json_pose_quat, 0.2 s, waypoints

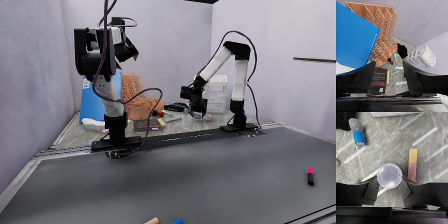R 242 -194 29, 63 -44 -64, -58 -82 -1, 57. L 282 226 346, 94 -17 -28, 0 -86 52, 87. Camera -677 316 307, 92 -31 -24, -32 -95 0
{"right": {"position": [0.242, -0.194, 0.029], "rotation": [0.124, 0.863, -0.278, 0.404], "gripper": 0.057}, "left": {"position": [0.282, 0.226, 0.346], "rotation": [0.217, 0.786, 0.156, 0.557], "gripper": 0.087}}

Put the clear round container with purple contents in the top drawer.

{"right": {"position": [0.231, -0.194, 0.069], "rotation": [0.126, 0.863, -0.277, 0.403], "gripper": 0.044}, "left": {"rotation": [0.218, 0.786, 0.156, 0.557]}}
